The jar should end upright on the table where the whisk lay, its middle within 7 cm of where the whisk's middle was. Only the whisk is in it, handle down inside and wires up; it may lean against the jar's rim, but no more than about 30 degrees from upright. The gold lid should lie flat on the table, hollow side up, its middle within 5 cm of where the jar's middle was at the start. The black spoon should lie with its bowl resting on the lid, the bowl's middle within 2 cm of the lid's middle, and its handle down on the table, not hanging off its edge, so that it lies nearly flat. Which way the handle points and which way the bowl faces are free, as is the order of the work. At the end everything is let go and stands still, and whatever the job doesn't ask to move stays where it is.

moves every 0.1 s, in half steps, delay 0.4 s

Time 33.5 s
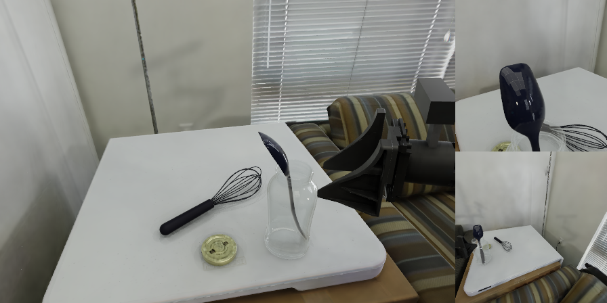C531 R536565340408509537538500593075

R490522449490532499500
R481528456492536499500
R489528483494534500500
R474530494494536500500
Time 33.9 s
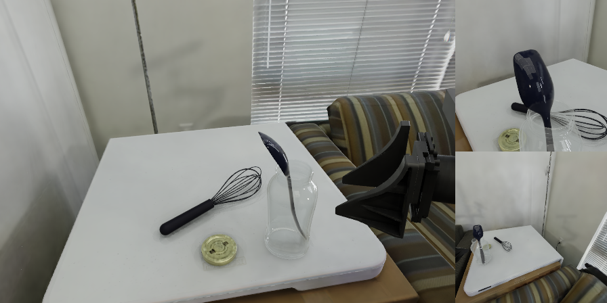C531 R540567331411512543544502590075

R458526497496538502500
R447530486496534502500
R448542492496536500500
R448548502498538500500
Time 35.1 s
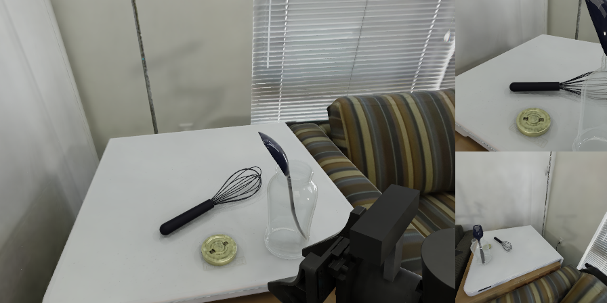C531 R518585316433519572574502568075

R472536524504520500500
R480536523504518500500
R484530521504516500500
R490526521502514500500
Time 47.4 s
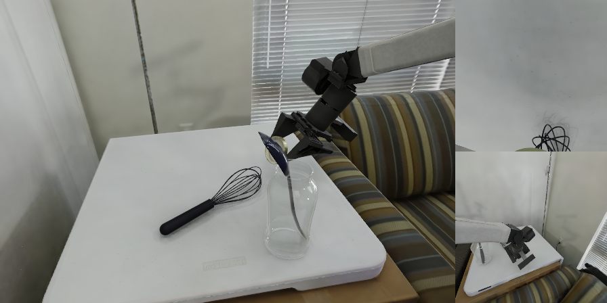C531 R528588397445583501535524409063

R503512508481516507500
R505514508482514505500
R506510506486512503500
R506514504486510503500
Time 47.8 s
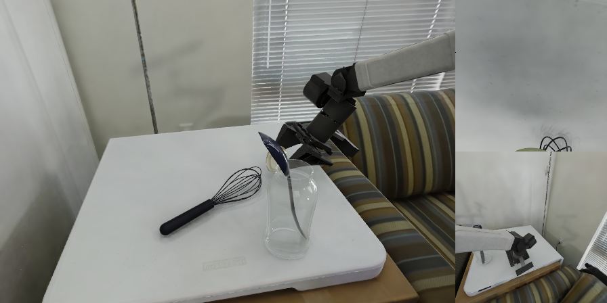C531 R528593397442581495526512404063

R506514502486510501500
R506514504486510501500
R506510504488510501500
R506502504492508501500
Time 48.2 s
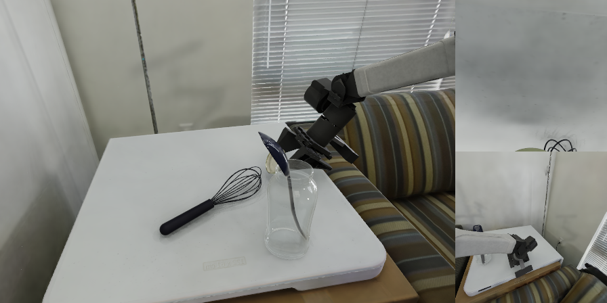C531 R528595398440579493521507402063

R506498504494506502500
R506498502494504500500
R508500503494504500500
R506500502496504500500
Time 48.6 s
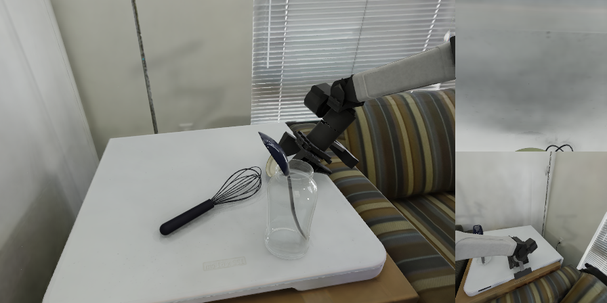C531 R528597398439579491518502402063

R506500504
R504502500
hold
hold
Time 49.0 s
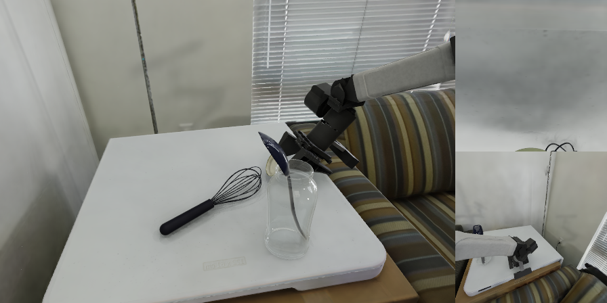C531 R528597398439578490517501401063

hold
hold
hold
hold
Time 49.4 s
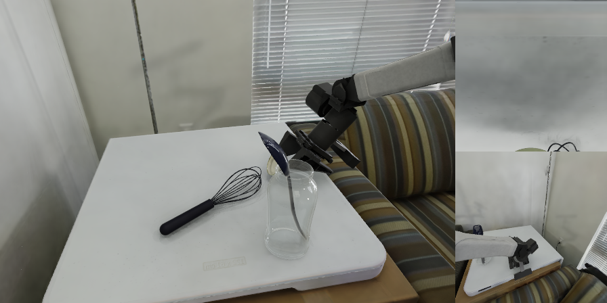C531 R529597399439578491516501401063

hold
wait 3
R498496500
R498496502
R498496502
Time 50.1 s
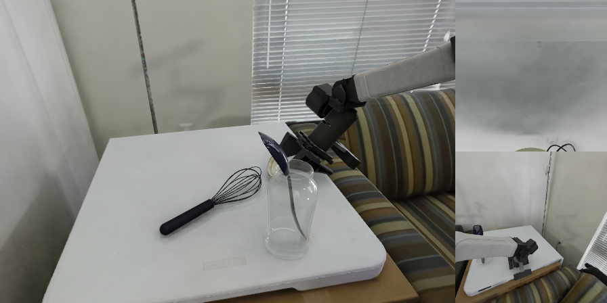C531 R529598398439578490516500401063

R498496502
R500496502
R498496502
R500496502
R502506504500500500509
R504518504
R506528506
R510538507
R519538509
R525530510
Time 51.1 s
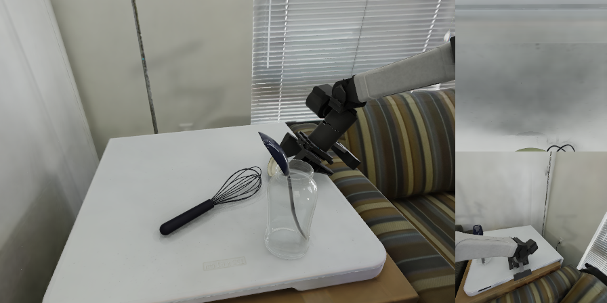C531 R529598398439579490516500401063

R523520510
R522522506502500496500
R522526498501498492500
R522530496501498490500
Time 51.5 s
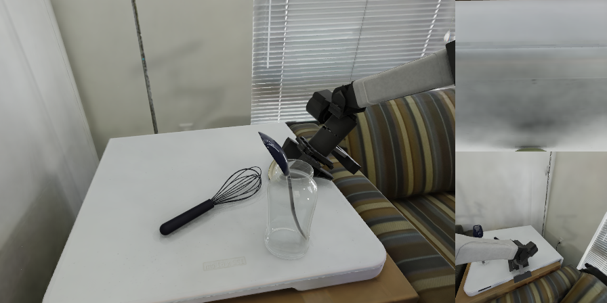C531 R530601399439579490515499401063

R522528498501498490500
R526530498501500486500
R530534500501500484500
R528532500501502484500
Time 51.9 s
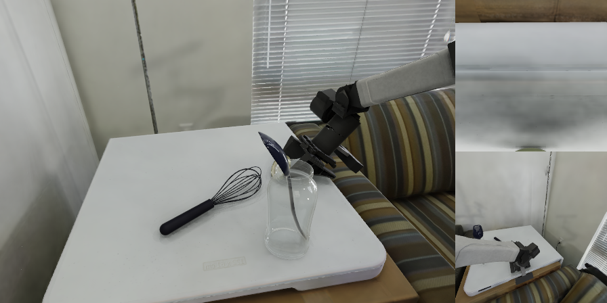C531 R532601400438578491515501401063

R526530500501502486500
R524530500501502486500
R522530500501502486500
R522530500501502486500
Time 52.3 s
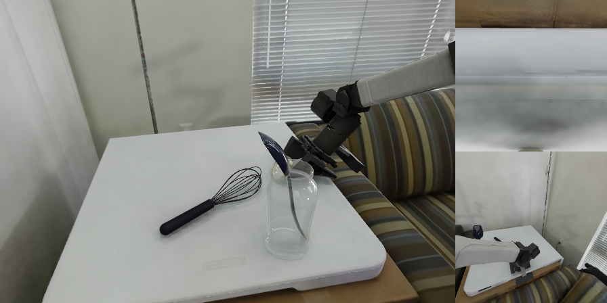C531 R533602400439579491516501401063

R522530500501502486500
R520526499501502488500
R514522499501500490500
R504510498
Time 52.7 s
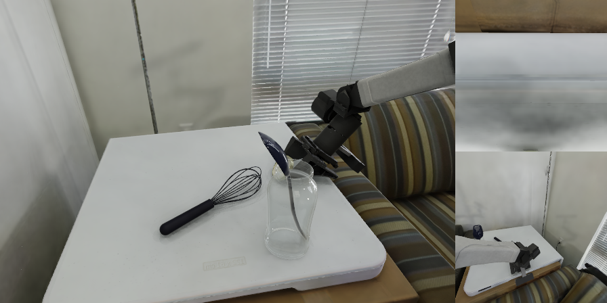C531 R533602400439579491516501401063

hold
R494496502
R494496502
R494496502
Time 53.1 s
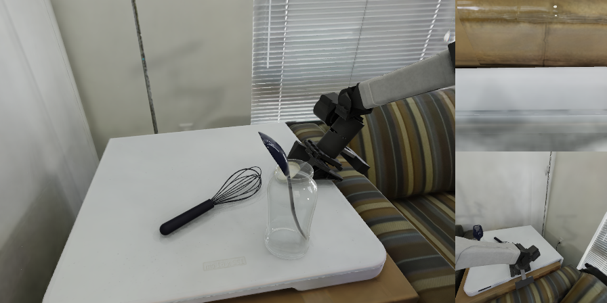C531 R536605400444583491515500401063

R494496502
R494496502
R496496502
R496496502
R496496502
R496496502
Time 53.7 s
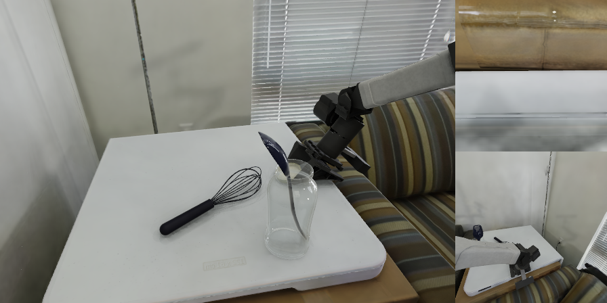C531 R537606400445583491515500401063

R498496500
R498496498
R498496498
R498496498
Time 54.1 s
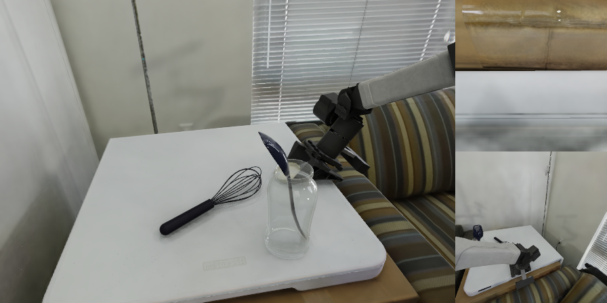C531 R537606400445583492515500401063

R498496498
hold
hold
hold
R500498500500500500514
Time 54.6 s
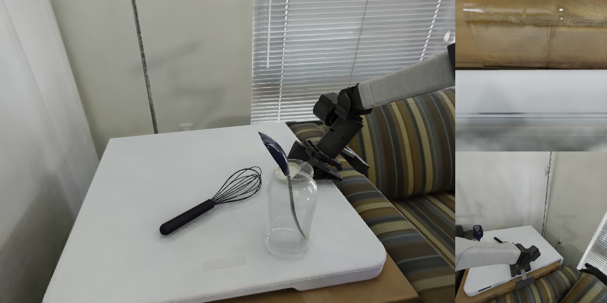C531 R537606400445583492515500401063

R500498500500500500512
R500498500500500500507
hold
hold
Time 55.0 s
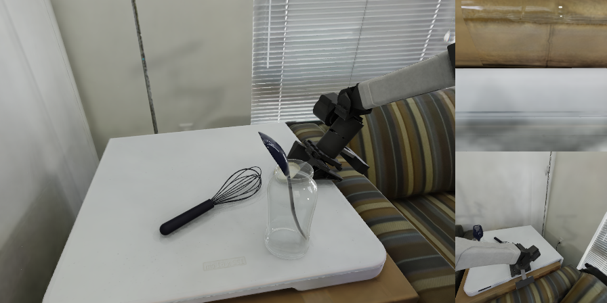C531 R536606400444583491516500401065

hold
R500494500
R500488500
R500470500
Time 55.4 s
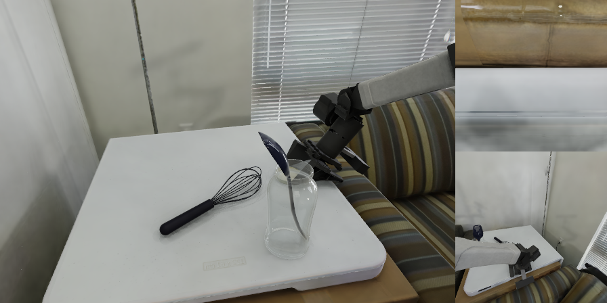C531 R536606400444582491516500401075

R500452498
R496430500512496503500
R492406499524492506500
R490394499540484507500
R486394495550480508500
R489408487554476504500
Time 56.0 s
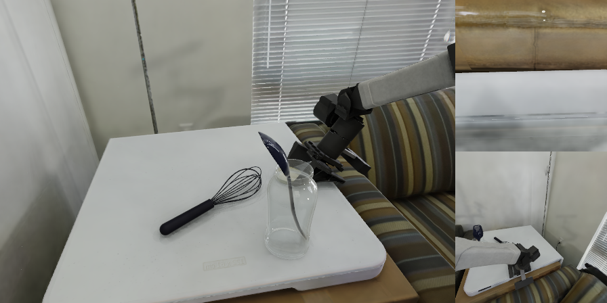C531 R537606399445583489516497401075

R494426475550474500500
R498438472550474498500
R502442472552474500500
R506440474554474500500
